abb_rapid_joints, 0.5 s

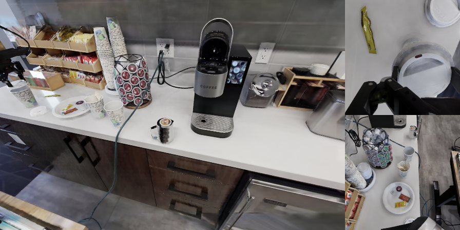R joints 21 35 25 -92 -17 124 -53, 513 464 150, 1 1 -100, -97 -25 -1, 75. Camera 68 -581 473, 76 24 -60, 29 -96 -1
MoveAbsJ [21.3,34.5,25.1,-92.4,-17.5,124.3,-53.0], vmax, fine, tool0;
g_MoveTo 75.1;

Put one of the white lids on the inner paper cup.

MoveAbsJ [22.4,37.0,24.8,-89.6,-18.1,122.8,-52.4], vmax, fine, tool0;
g_MoveTo 74.5;
